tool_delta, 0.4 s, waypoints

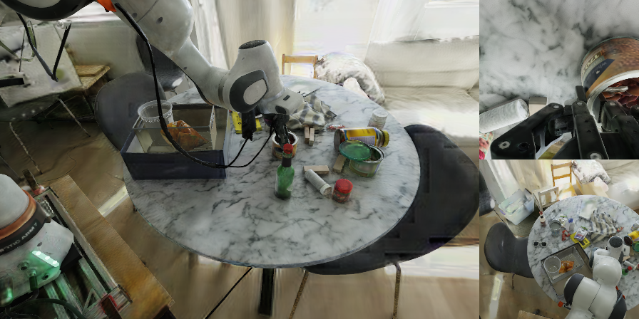R 125 525 621, 30 95 -1, 1 0 100, 9. Camera 578, -4 67 74, 100 5 0

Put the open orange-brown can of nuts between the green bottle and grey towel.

R493503503500498501491
